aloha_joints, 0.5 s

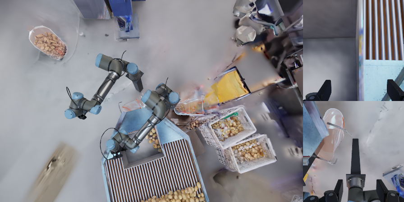R joints -78 -111 -50 -134 96 10, 513 -267 412, -42 0 -91, 2 -100 -1, 57. L joints -94 -120 -70 -69 107 -56, 746 162 249, 24 29 -92, 80 -60 2, 88. Camera 363 248 1761, -13 -9 -99, -59 81 0
[-1.645, -2.098, -1.213, -1.196, 1.875, -0.980, 1.00, -1.355, -1.939, -0.877, -2.344, 1.677, 0.174, 0.65]

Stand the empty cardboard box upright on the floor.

[-1.644, -2.102, -1.208, -1.207, 1.872, -0.979, 0.13, -1.355, -1.939, -0.877, -2.344, 1.677, 0.174, 0.65]
